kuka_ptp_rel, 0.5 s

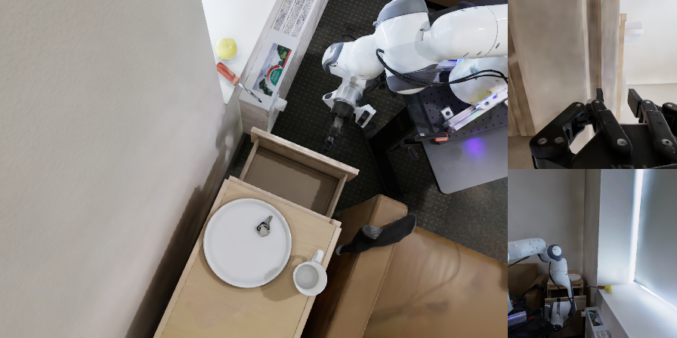R joints -4 79 -18 -116 120 66 -92, 465 42 124, 65 76 3, 1 -5 100, 38. Camera 797 292 1451, -5 -18 -98, -96 29 0

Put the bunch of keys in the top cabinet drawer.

PTP_REL {A1 11.22, A2 -28.36, A3 -4.66, A4 -17.89, A5 -1.15, A6 26.51, A7 28.19}
GRIP(66.2)
